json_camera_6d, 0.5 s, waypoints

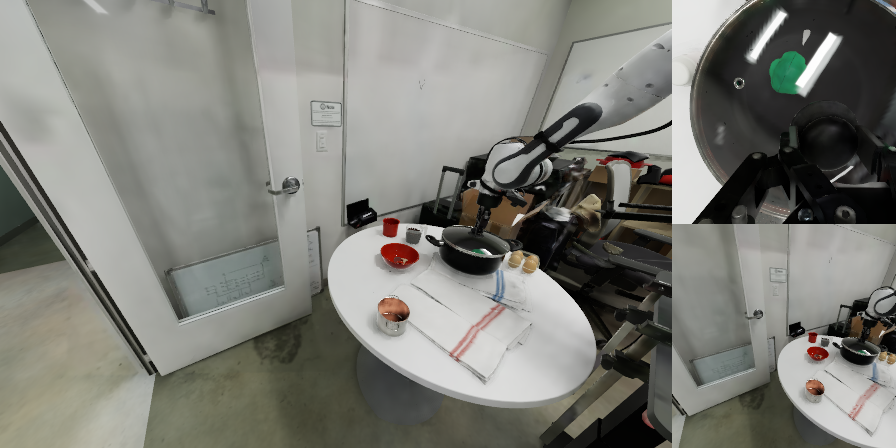R 580 29 878, -1 90 44, -47 38 -80, 46. Camera 577, 1 -89 -45
{"arm": {"position": [0.580, 0.029, 0.878], "rotation": [0.885, 0.212, -0.414, -0.465, 0.385, -0.797], "gripper": 0.046}}

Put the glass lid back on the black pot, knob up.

{"arm": {"position": [0.580, 0.039, 0.892], "rotation": [0.885, 0.216, -0.413, -0.466, 0.396, -0.791], "gripper": 0.005}}
